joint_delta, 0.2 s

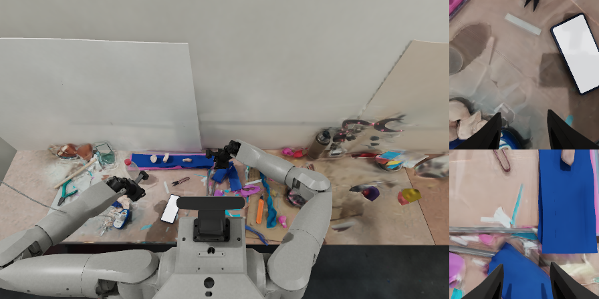R joints -67 -33 92 80 -33 -29 44, 618 23 115, 0 51 -86, 100 1 1, 42. L joints 56 89 -84 -118 61 45 13, 422 393 169, 25 -22 -94, -66 -75 0, 42. Camera -93 -32 1436, 52 0 -85, 2 -100 1

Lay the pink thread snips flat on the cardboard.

R498545504470532523533499 L500500500500500500500502
